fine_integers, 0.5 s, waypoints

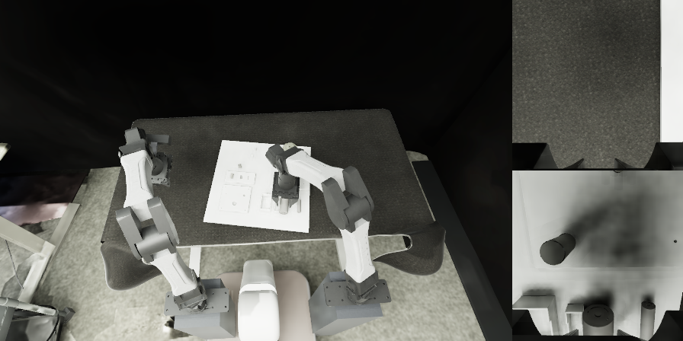R 311 -53 30, 5 -1 -100, -18 -98 0, 43. L 359 365 139, 37 -5 -93, -14 -99 0, 33. Camera -164 48 996, 55 -1 -84, -5 -100 -3
31083,-5338,3048,31246,-2847,866,4280,35942,36464,13864,30498,-2209,5900,3345

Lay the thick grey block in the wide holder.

31041,-5367,3362,31200,-2826,832,0,35943,36464,13865,30525,-2225,5897,3333
